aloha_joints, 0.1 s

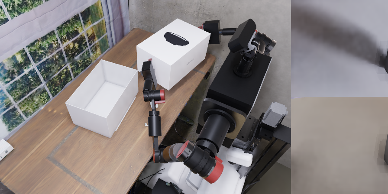R joints 106 -83 -20 -120 57 100 46, 387 -547 263, 94 11 -33, -34 6 -94, 63. L joints -109 -106 142 -93 -19 40 -94, 477 -138 256, 42 -89 -20, 34 -6 94, 62. Camera -28 759 1190, 34 -55 -76, -85 -52 0
[-1.901, -1.857, 2.485, -1.627, -0.331, 0.699, -1.649, 0.88, 1.843, -1.447, -0.355, -2.095, 0.996, 1.748, 0.799, 0.89]

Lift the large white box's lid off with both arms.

[-1.881, -1.855, 2.493, -1.602, -0.345, 0.657, -1.630, 0.88, 1.818, -1.484, -0.343, -2.079, 1.014, 1.726, 0.758, 0.89]
